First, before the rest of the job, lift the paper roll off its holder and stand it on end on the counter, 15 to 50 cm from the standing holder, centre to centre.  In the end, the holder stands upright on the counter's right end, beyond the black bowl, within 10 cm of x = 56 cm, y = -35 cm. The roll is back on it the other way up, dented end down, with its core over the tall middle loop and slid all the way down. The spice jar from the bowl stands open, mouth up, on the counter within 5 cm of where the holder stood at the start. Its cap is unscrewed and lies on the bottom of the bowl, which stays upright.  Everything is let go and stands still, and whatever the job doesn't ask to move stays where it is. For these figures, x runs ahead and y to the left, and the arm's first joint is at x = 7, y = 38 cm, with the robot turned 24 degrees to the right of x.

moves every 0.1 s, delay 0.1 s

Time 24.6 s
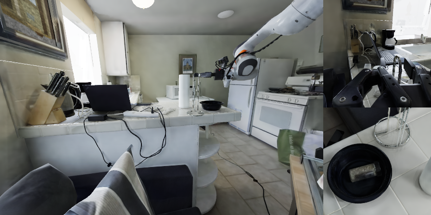C513 R558492470403500522522500597039e655434357

hold
hold
hold
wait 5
R500500500500501500460
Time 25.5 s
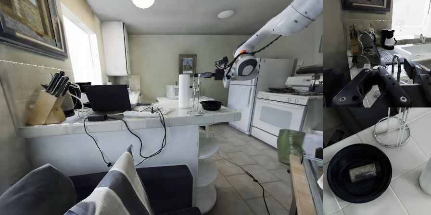C513 R558493470403500523523500597039e655434358

R500499500500500500460
R500499500500500500462
R500499499500500500472
R500500499499500500481
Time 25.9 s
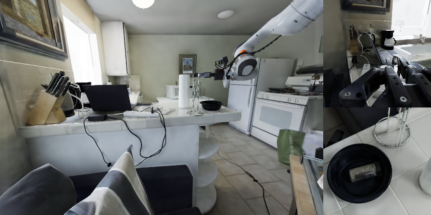C513 R558492470403500523523500597014e655434358

R500500499499500500490
R500495499500500500494
R500491499500500500494
R498474499500500500494
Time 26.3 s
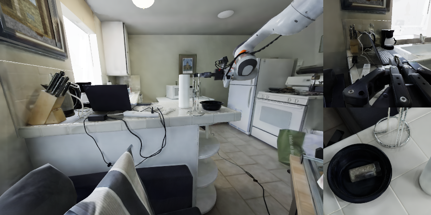C513 R558492470403500523523500597005e656434357

R497460498
R500454504
R505458510
R513476522
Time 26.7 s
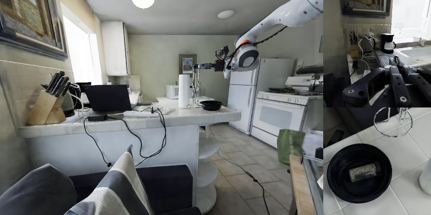C513 R558477471403500523523500597005e658433353

R518489528
R520498530500500500494
R518498530
R518495529
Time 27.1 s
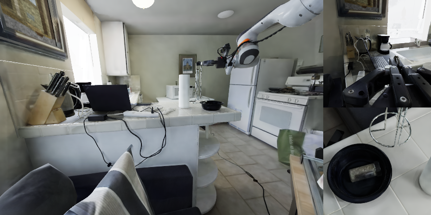C513 R565473481403500524524500597005e657434357

R520497530500500501494
R514499522
R511498522
R511497526
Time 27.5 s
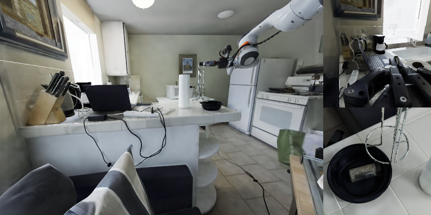C513 R572473491403500525525500597005e656436364

R517497535500501500494
R512499524
R506497523
R506496528
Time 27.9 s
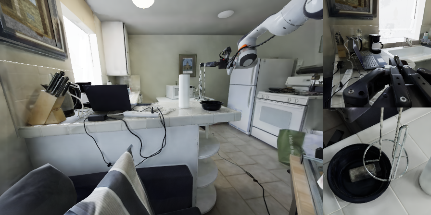C513 R578473502403500526526500597005e654439372

R510498538
R506500527
R504496525
R506494529
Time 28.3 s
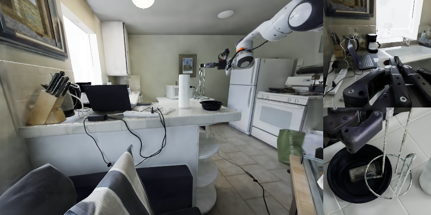C513 R581473514403501526526500597005e651445383

R509497538
R506500527
R504499526
R505498529
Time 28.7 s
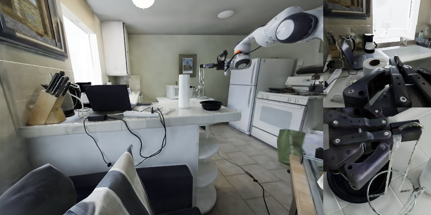C513 R584474526403501526526500597005e650452393

R508501538
R504502524
R501508518500500501494
R501515518
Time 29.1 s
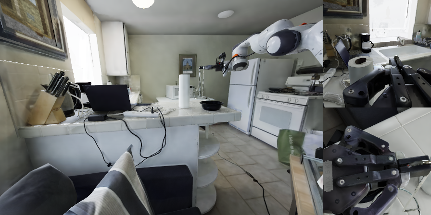C513 R587476537403501526526500597005e650462402

R502523525
R501514517
R500507508
R499506503
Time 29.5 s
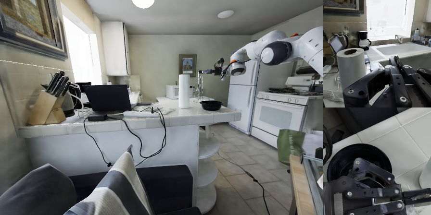C513 R587484544403500526526501597005e651470408

R500515505
R499514505
R500506505
R499503503
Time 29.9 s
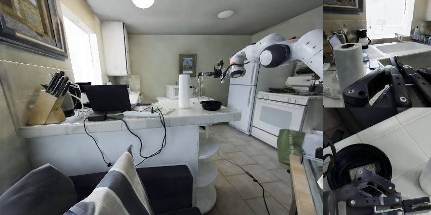C513 R588489545403501526526501597005e651472410

R499503502
R499503501
R500502501
R500504501
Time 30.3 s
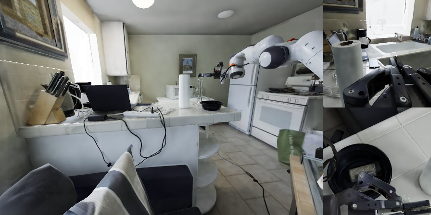C513 R587492546403501526526501597005e651473411

R500505501
R499503500
R499503500
R499503500
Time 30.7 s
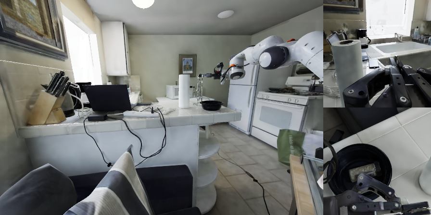C513 R588492546403500526526501597005e651474411

R499503500
R499503500
R499503500
R499502501
R500502501
R500502501
R500502501
R500502501
R500502501
R500502501
R500502501500501500540
R500502500500501500540
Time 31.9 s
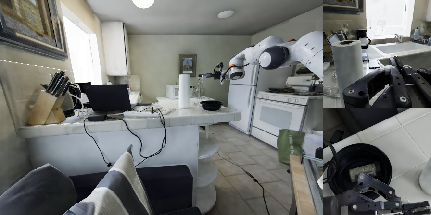C513 R588492546403500526526501597005e651474411

R503502499500501499540
R505495498501500500540
R517495495500500500540
R526499491500499500540
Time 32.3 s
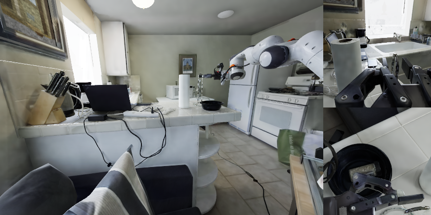C513 R589493546404500527527500596037e651472410

R524504480500500500540
R515507472500502500536
R496513467500503500528
R487513468500503500519
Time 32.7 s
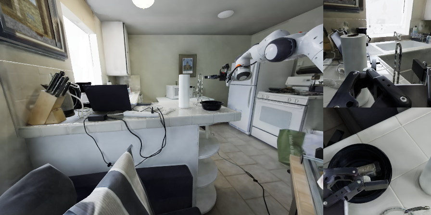C513 R597497538404501528528500596072e654465405

R485514470500503501510
R492508481
R493507480501503501500
R490509477501503500500
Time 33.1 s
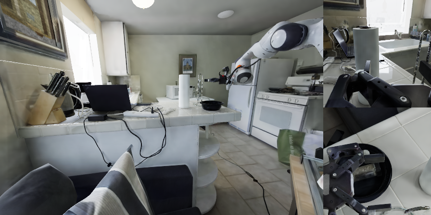C513 R591502528405500531531500595087e652456397

R485515468500504500500
R489508478
R489509484
R484514485500502501500
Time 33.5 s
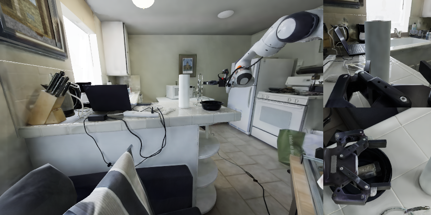C513 R586508519406501534534500594087e650451391

R479517482
R478512492
R483507502
R484508507501502500500
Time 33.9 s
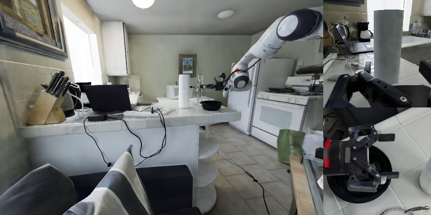C513 R578514514406501535535500594087e648450390

R485509506
R488504504
R494501503
R496501503
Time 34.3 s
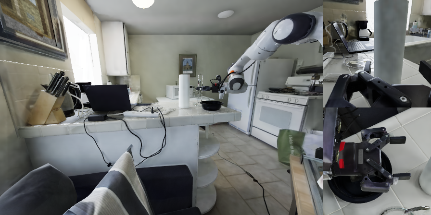C513 R572518515407501536536500593087e646452392

R495501503
R494501504
R494502504
R495501504
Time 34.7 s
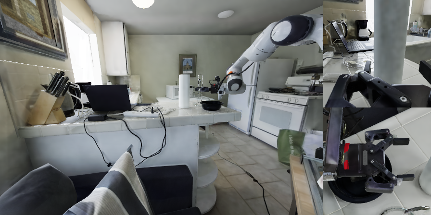C513 R570519516407501536536500593087e645454393

R495500503
R497499502
R499498502
R501498501
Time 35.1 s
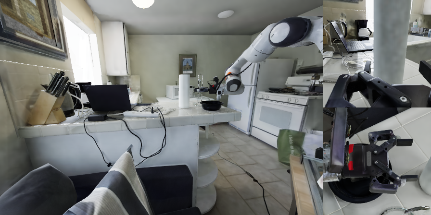C513 R568520517407501536536500593087e644455394

R501498501
R501498501
R501497501
R501498501
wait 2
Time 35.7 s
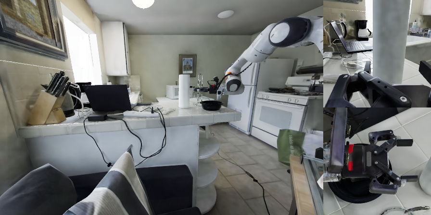C513 R569520517407500537537500593087e644455394

hold
R493499502
R486499505
R476501509
R474502510
R477502510
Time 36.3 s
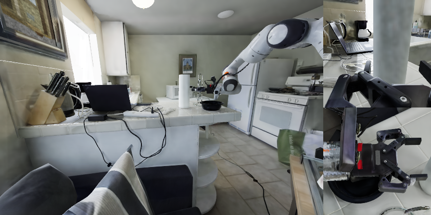C513 R562520519407500537537500593087e642457396

R488500506
R491500505
R491501505
R488501506
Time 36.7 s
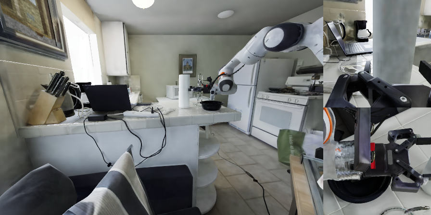C513 R557520521407500537537500593087e640459397

R489502505
R492500504
R495500503
R494501503
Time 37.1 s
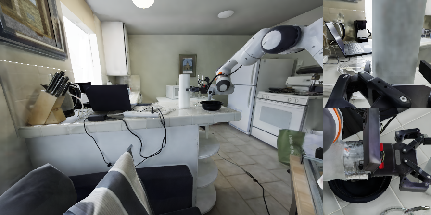C513 R554520523407500537537500593087e638461398

R493502503
R493501504
R496501503
R499500502
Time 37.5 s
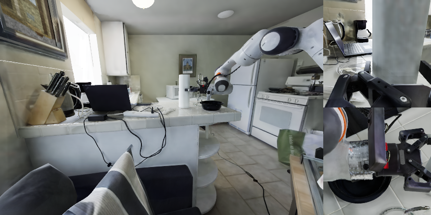C513 R551520524407500537537500593087e637462399

hold
hold
R499501500500500500460
R499500500500500500460
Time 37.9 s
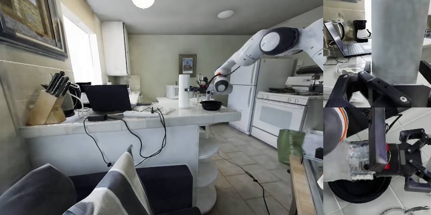C513 R551520524407500537537500593087e637462399

R499500500500500500460
R500500500500500500460
R500493500500500500460
R500487500501500500460
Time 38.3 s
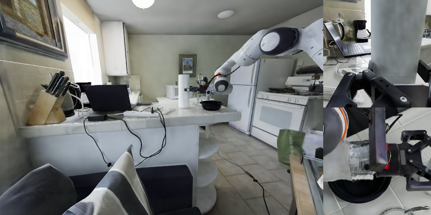C513 R551520524407500537537500593077e637462399

R500466500508500497490
R500452498513499494490
R500441498516500493490
R500443498518500493490
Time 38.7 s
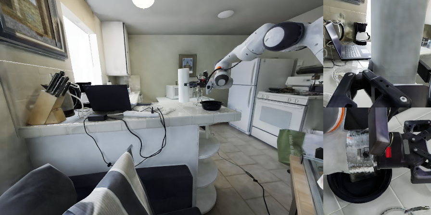C513 R551505524407500536536485592077e638458396

R500445499518500493490
R501445499518500492490
R501443499518500492490
R500443498518500493490
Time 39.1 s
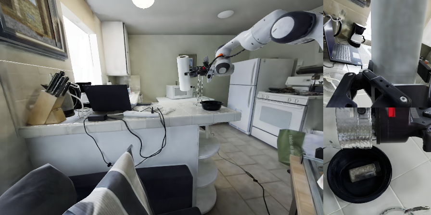C513 R551481524407500537533457584077e640452390

R500445500518500493490
R501444500518500493490
R500455499514500494490
R500466499511500495490
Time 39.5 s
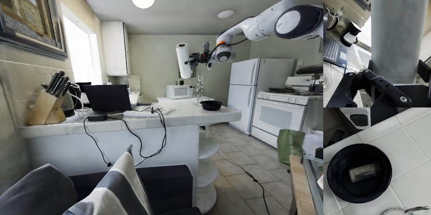C513 R551458524407499536528434570077e640450387

R500487500527500489490
R501496501545500482490
R501502501548500482490
R500501500530500489490
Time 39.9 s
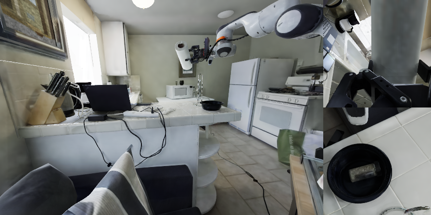C513 R551452524407501536511406531077e640449386

R500498499531500489490
R500499499542500484490
R500499499529500489490
R501499499531500489490
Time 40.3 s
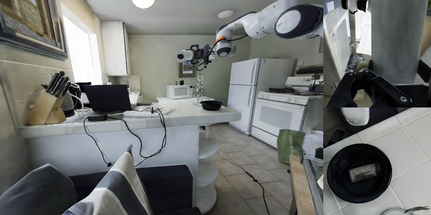C513 R551452524407501536492402480077e640449386

R501498499542500484490
R501499499531500489490
R501499498531500489490
R509499502526500491490
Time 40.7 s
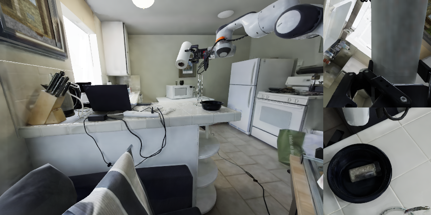C513 R551452524407501536477421443077e640449386

R517498507516499496490
R527499512512497497490
R532498516514496496490
R525499513511497497490
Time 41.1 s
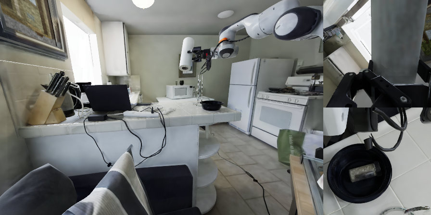C513 R559452528406499534471447420077e642451388

R523499512511496497490
R525499513514496496490
R526499513511497497490
R527499513511497497490
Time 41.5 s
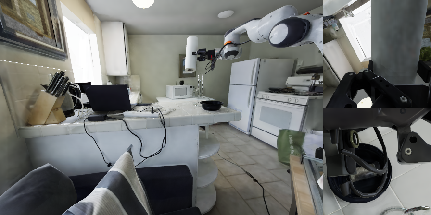C513 R567452533405499530472462412077e644454394

R524497513514497496490
R524498513511497496490
R524500512509497497490
R517498509509497497490
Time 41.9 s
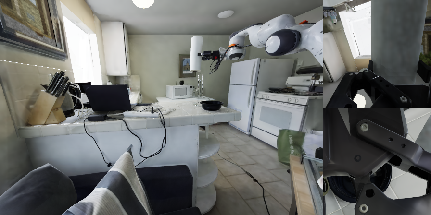C513 R580453539403499526475480405077e649461402

R515498508509498497490
R515500507507498498490
R512499505505498499490
R508497504504498499490
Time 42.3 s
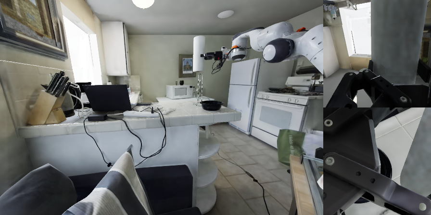C513 R586453543403500524477491403077e652467407

R507498504504499499490
R507498503503499499490
R507498502503499499490
R507498502503499499490
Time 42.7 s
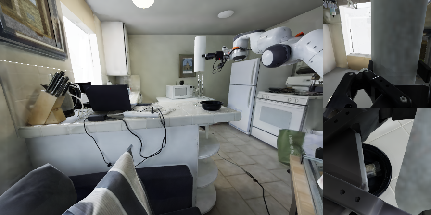C513 R589452544403500522478497403077e654472410

R506499502503499499490
R503498501
hold
hold
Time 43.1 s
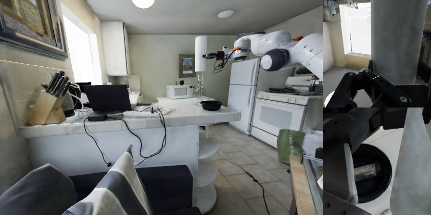C513 R591452545402501521479500402077e655476412

R500498499
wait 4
R500503500
R501507500
R501517499
R501523499
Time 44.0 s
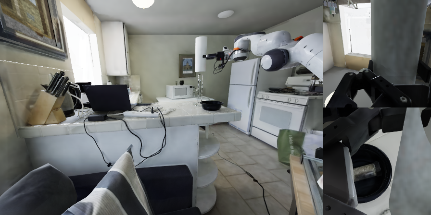C513 R591454545402501521479500402077e655475412

R500531499
R499534499
R499525499
R499524499
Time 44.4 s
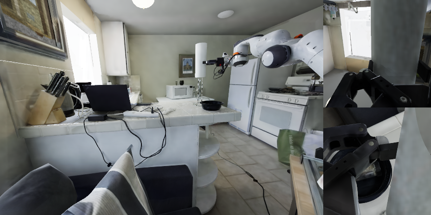C513 R592467545402501521479500402077e654472410

R500528499
R500538499
R499523499
R499520499
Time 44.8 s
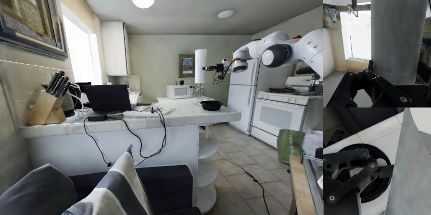C513 R592479545402501521479500402077e654472410

R500526499
R500540499
R499526500
R499521500
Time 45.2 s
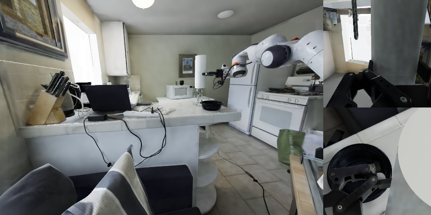C513 R592491545402501521479500402077e653473411

R500526500
R500539500
R499527500
R499521500
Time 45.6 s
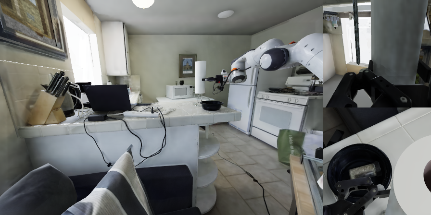C513 R592501545402501521479500402077e653476412

R499525499
R500539499
R499527500
R500518501
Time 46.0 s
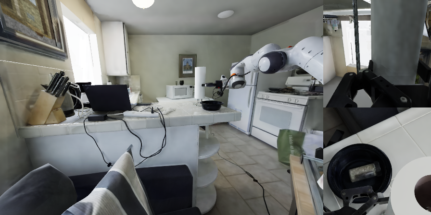C513 R591513545402501521479500402077e653479414

R500516500
R499524500
R499521500
R500511500
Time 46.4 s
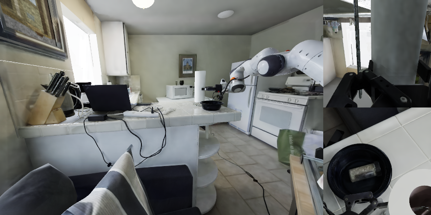C513 R592522545402501521479500402076e653483416

R500507500
R499508500
R499509500
R499508500
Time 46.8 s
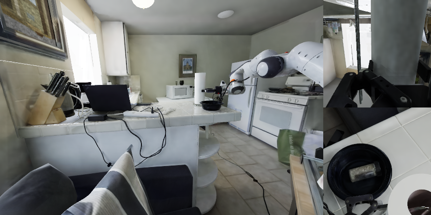C513 R592526545402501521479500402076e654485417

R500507500
R500506500
R500505500
R499504500
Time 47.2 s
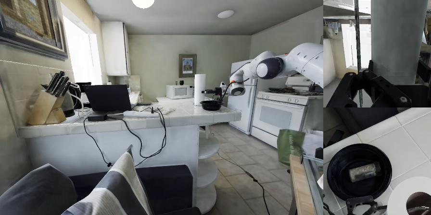C513 R592528545402501521479500402076e654486417

R499502500
R499502500
R499503500
R499502500
R500502500
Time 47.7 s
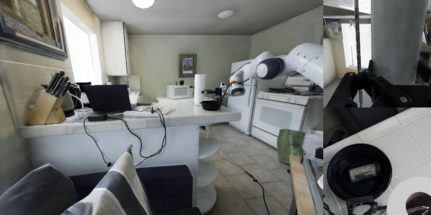C513 R592529545402500521479500402076e654487417

R500502500
R500502500
R500502500
R500502500
R500502500
R500502500
R500502500
R500502500500500500514
R500502500500500500511
R503502500500500500511
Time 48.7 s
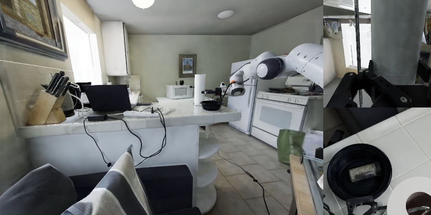C513 R592529545402500521479500402078e654487417

R505499499500500500506
R516491497
R526488494
R533487488500499499500
